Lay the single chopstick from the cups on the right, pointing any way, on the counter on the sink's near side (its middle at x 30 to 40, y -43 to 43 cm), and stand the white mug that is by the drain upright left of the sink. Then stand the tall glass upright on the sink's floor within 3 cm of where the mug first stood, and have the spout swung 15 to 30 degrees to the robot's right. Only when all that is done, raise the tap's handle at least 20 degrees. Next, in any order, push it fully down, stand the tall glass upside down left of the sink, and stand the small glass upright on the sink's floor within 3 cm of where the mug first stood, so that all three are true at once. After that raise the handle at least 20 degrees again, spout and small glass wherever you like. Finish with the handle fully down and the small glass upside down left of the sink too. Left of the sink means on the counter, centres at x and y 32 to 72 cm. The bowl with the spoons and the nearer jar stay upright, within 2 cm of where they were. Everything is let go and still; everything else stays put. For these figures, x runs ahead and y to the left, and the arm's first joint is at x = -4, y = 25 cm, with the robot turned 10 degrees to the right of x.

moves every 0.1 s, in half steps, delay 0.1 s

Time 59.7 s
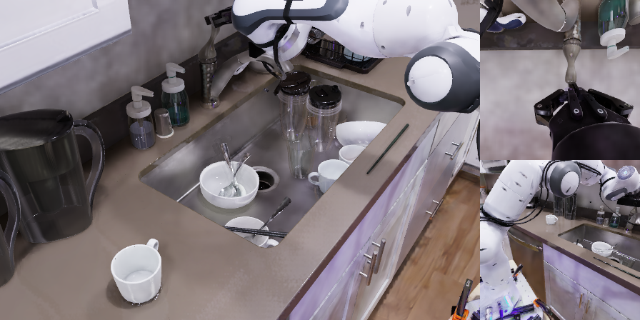C540 R480634555430541559436501423006e588602425

R501536515496500502500
R506538508
R512540503495500498500
R517544499494500496500
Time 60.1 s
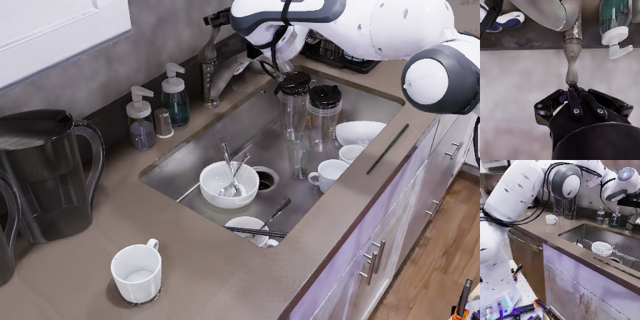C540 R479634555430540559436501423006e587603426

R522548494493498494500
R526550490493498494500
R529554486492498493500
R532558483492500493500
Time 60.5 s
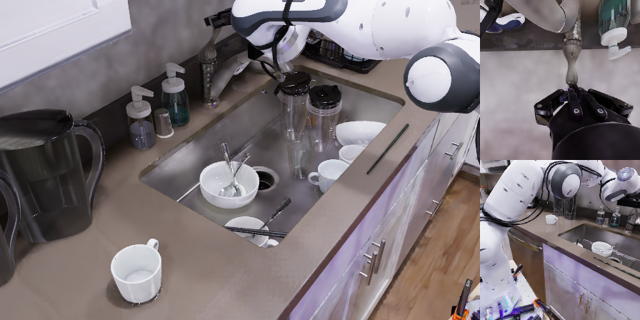C540 R480634555430541559436501424006e588602426

R532560483490500493500
R527558483490498493500
R523554483490498493500
R520546486493498494500
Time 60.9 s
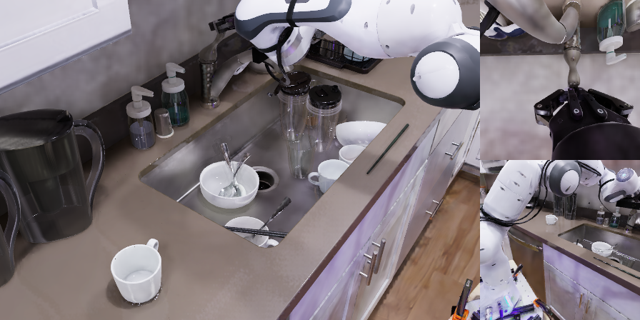C540 R483637553432543559435501424006e590600425

R518542487493498494500
R516540488494498496500
R515538491492498497500
R514538491494498496500
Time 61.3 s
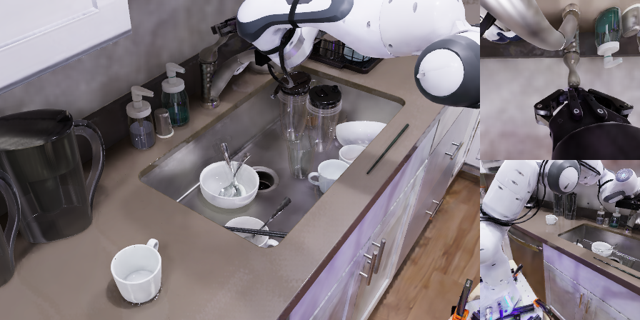C540 R484639552432544559435501424006e591599424

R514536491494498496500
R513534494495498498500
R511530495495498498500
R510528498
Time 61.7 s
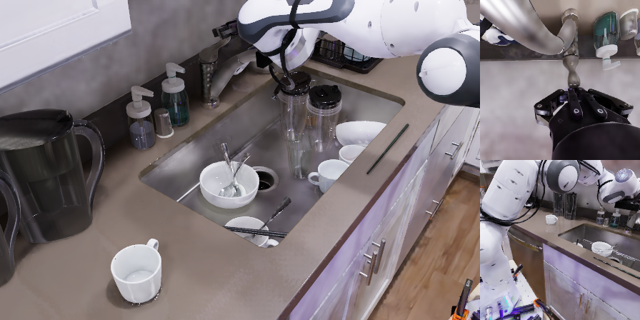C540 R485640551432545558435501424006e592598424

R508526498
R508526498
R509526500
R509526500
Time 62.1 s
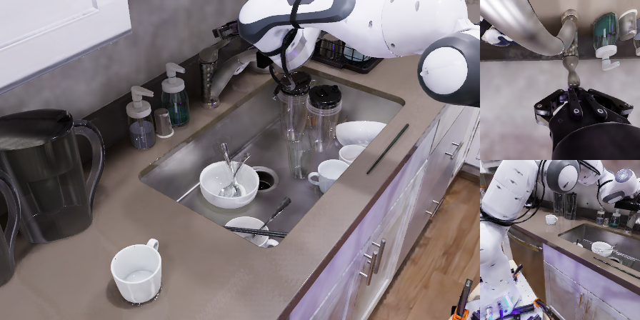C540 R485640551432545558435501424006e592598424

R507526501
R507526501
R507526501
R507526501
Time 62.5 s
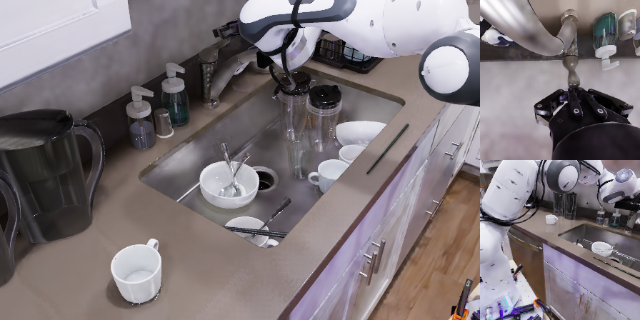C540 R485640550432545558435500424006e592598424

R507526501
R507526501
R499504507501498502500
R493480512503498507500
R496460511508500512500
R501442506511500515500
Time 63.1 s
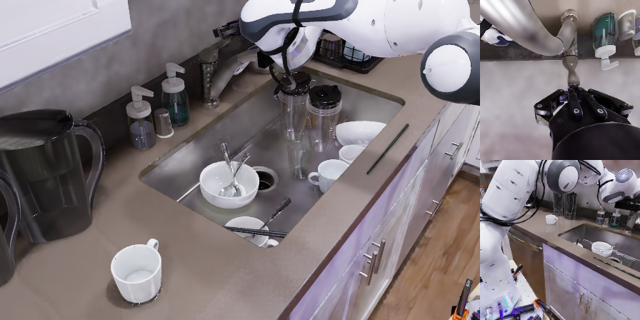C540 R485640550431545557436500423006e593598425

R512438497510500513500
R521440484507500510500
R540450468505502506500
R553454453504502505500
